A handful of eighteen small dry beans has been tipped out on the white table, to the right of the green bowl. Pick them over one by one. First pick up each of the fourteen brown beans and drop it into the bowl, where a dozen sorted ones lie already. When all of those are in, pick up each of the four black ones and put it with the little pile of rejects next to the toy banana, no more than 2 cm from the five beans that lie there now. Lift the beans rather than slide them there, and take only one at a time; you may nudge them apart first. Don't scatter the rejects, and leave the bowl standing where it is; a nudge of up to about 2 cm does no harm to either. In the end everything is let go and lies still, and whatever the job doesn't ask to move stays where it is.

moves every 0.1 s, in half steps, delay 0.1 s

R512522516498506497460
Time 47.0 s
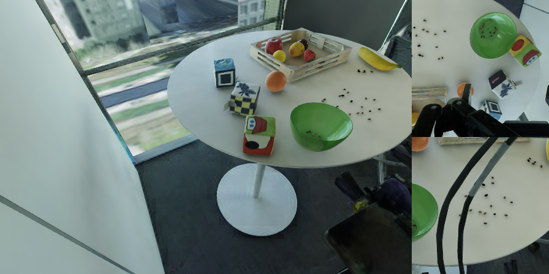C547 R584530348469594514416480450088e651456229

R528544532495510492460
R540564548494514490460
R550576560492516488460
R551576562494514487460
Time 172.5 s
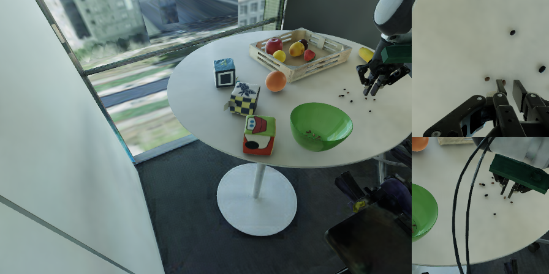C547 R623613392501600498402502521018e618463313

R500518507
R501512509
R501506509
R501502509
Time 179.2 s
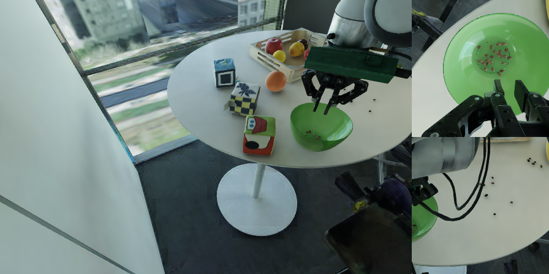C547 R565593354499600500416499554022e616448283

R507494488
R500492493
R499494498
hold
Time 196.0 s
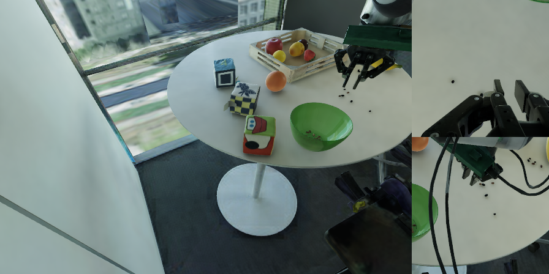C547 R597595382501600501415500553023e616453295

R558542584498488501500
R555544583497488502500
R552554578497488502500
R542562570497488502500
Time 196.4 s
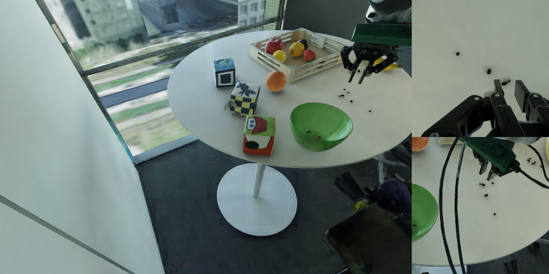C547 R606598392501600501413501549023e615456303

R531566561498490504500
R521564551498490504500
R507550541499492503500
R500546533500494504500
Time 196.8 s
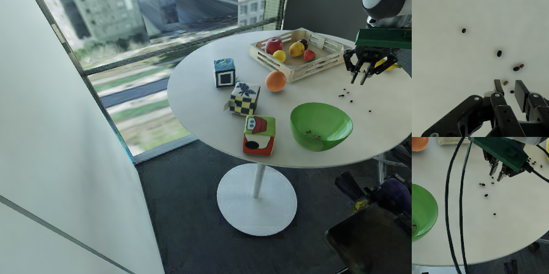C547 R613605398502600499412502547023e614461310

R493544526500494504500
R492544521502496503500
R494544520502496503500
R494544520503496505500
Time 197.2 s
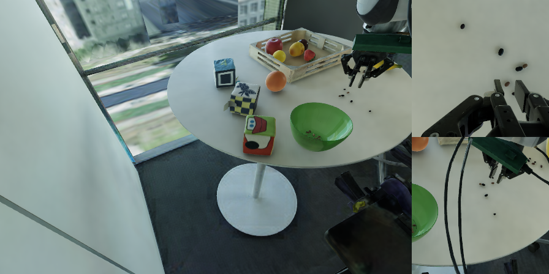C547 R613608399502600498411503546023e613464313

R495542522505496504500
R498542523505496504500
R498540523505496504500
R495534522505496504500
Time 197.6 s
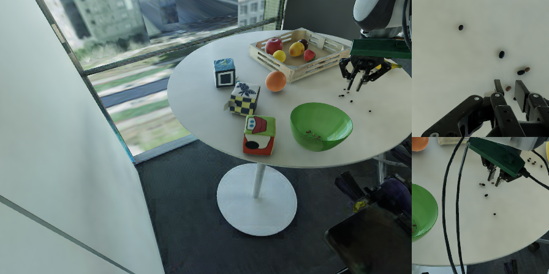C547 R613611399502600498411503546023e613465315

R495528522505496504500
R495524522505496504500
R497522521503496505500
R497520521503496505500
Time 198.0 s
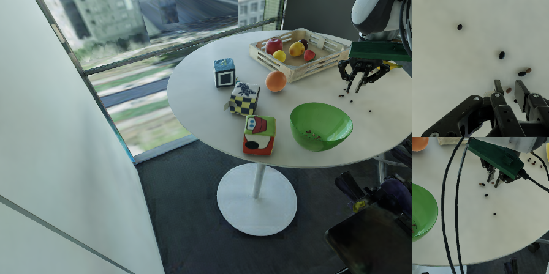C547 R613613399502600498411503546023e612466316

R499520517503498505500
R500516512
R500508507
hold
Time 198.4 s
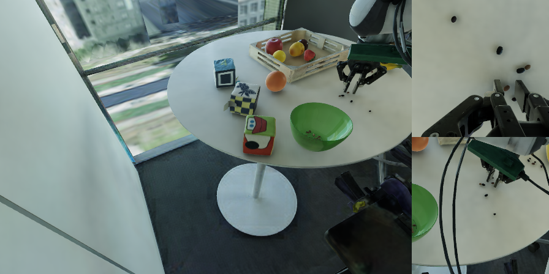C547 R613616401500600499411501545023e613468318

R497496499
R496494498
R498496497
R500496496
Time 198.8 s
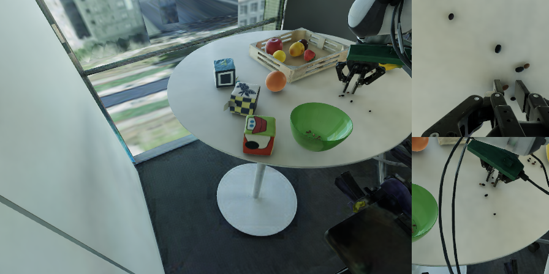C547 R612616402500600499411500545023e613469319

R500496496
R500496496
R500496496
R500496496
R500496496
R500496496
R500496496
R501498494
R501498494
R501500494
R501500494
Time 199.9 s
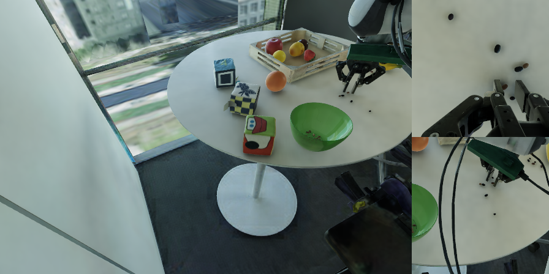C547 R612615402500600500411500545023e613468319

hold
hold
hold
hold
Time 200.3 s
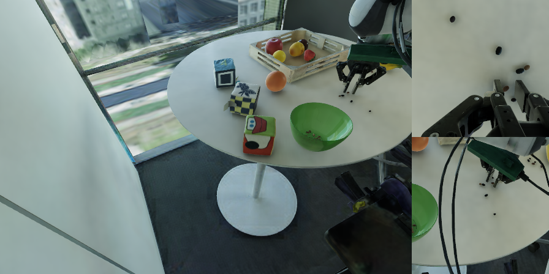C547 R612615401500600499411500545023e613468319

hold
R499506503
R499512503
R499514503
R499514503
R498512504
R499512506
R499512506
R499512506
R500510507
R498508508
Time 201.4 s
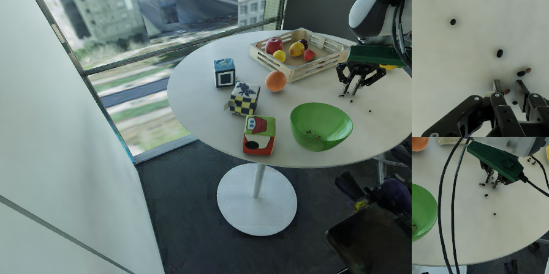C547 R612616400500600499411500545023e613469319

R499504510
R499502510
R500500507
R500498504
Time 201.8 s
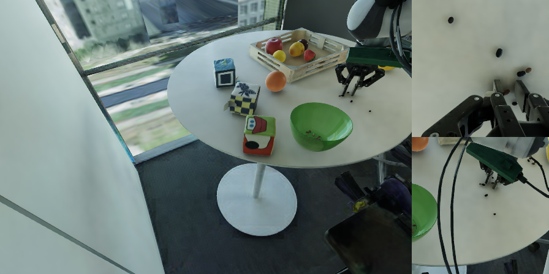C547 R612617401500600499411500545023e612469319

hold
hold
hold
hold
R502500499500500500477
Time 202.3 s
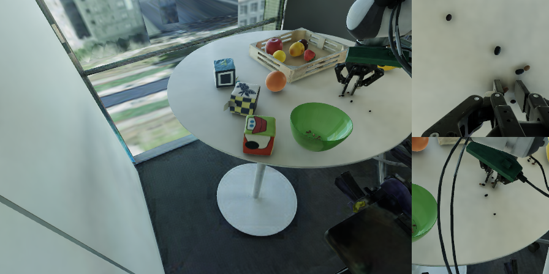C547 R612617402500600500411500545023e612469320

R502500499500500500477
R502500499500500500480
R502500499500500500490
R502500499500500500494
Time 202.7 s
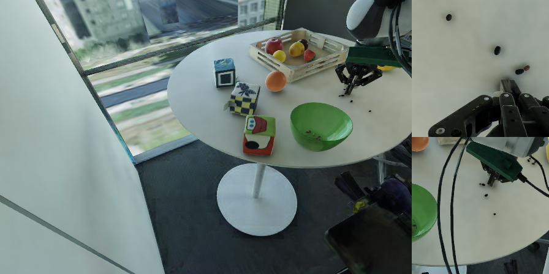C547 R612617402500600500411500545006e612469320

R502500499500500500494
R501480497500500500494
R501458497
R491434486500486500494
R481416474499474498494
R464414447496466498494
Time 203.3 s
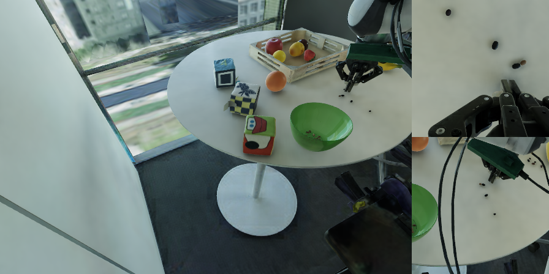C547 R612614403499600501409499542006e613468318

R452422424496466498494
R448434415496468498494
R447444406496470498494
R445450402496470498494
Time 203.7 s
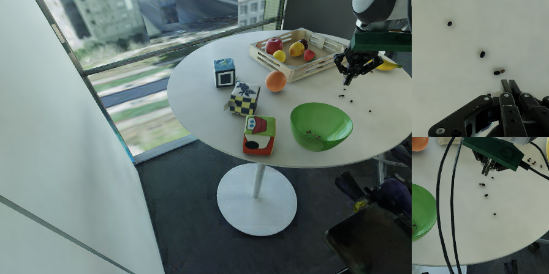C547 R604605398499600502404499527006e614461310

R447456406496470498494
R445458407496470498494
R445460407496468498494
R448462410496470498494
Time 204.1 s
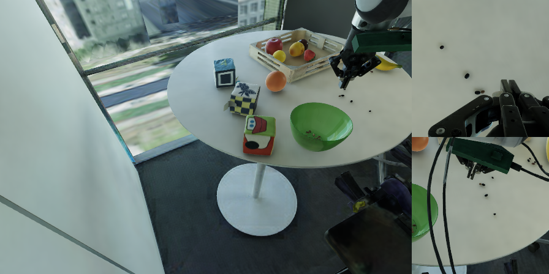C547 R595600388500600501401499513006e614456302

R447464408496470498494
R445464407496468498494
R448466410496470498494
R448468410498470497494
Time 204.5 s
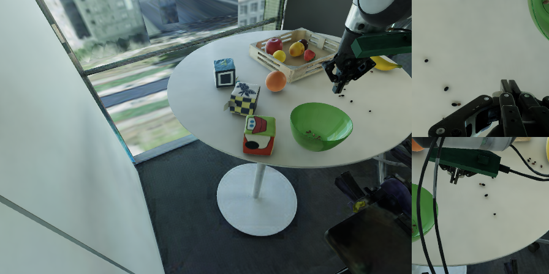C547 R585597378499600501400499498006e615453296

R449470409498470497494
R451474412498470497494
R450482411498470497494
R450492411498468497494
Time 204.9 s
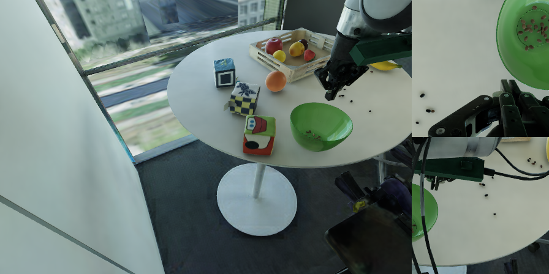C547 R575594367499600501401499483006e615451290

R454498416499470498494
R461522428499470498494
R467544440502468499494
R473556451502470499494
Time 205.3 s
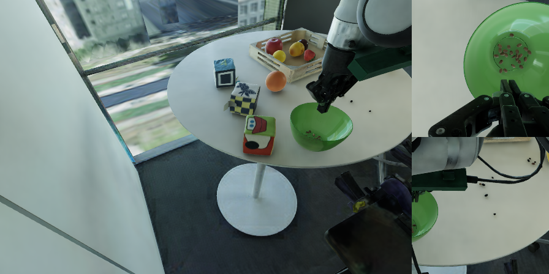C547 R567596356500600499405499468006e614450287

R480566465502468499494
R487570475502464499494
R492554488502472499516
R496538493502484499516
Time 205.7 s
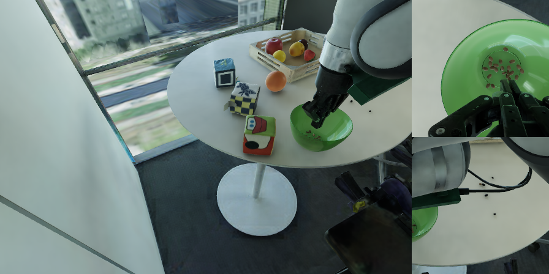C547 R564605351500600499412500453006e610452290

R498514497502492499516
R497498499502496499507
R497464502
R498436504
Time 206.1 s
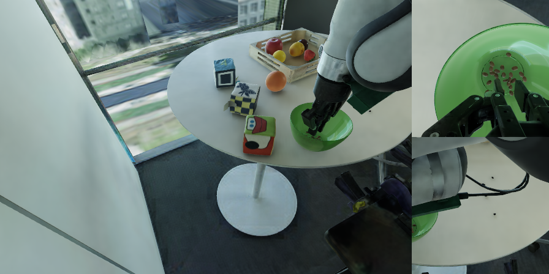C547 R564608351500600499414500449022e608453292

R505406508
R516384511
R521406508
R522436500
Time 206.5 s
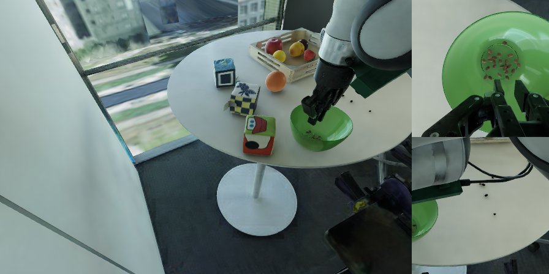C547 R563598353499600500414499449022e612451288

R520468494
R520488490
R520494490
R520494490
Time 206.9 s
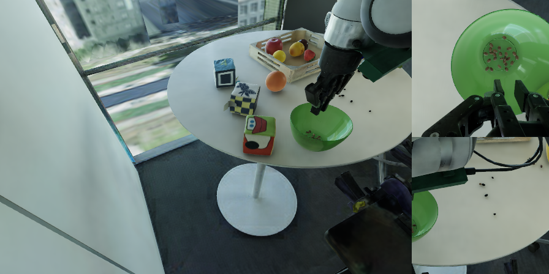C547 R563593354499600501414499449022e616449284

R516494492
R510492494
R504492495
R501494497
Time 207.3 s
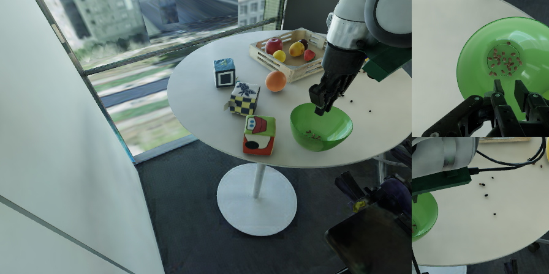C547 R565593353501600500415501447022e617449283

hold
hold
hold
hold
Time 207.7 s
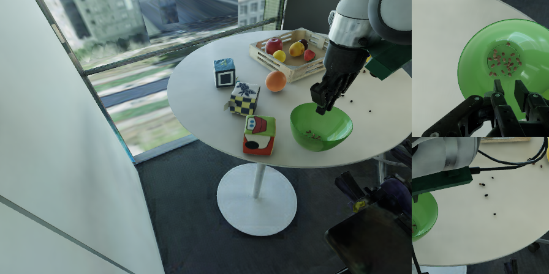C547 R566592353501600500415501447022e617448282

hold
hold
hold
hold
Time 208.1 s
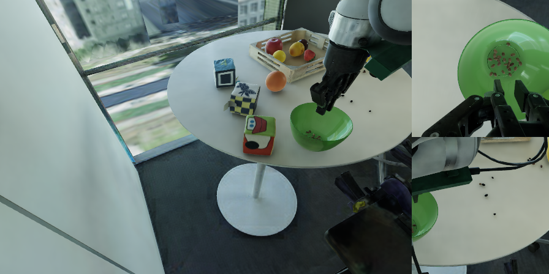C547 R566592353501600500415501448022e617448283

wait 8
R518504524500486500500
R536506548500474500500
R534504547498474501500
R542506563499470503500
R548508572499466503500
